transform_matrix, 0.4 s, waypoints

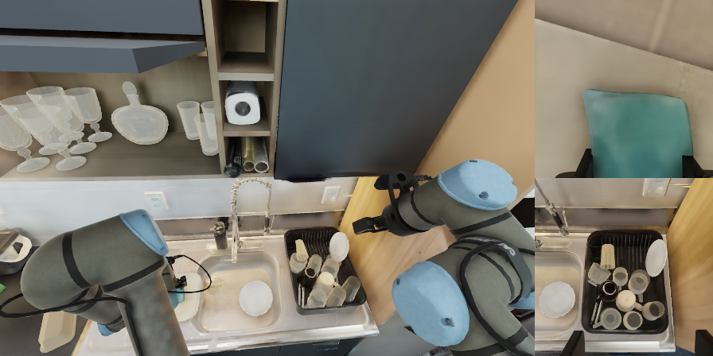R 374 -325 719, 44 -3 -90, 1 -100 4, 88. L 510 358 144, 13 4 -99, 32 -95 0, 67. Camera 43 12 1183, 77 -10 -63, -9 -99 4
right matrix: 0.898 0.007 0.441 0.374 0.021 -0.999 -0.029 -0.325 0.440 0.035 -0.897 0.719; gripper: 0.088
left matrix: 0.937 0.323 0.131 0.510 0.320 -0.946 0.040 0.358 0.137 0.004 -0.991 0.144; gripper: 0.067

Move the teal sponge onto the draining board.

left matrix: 0.854 0.506 0.119 0.533 0.502 -0.862 0.065 0.377 0.136 0.004 -0.991 0.194; gripper: 0.026
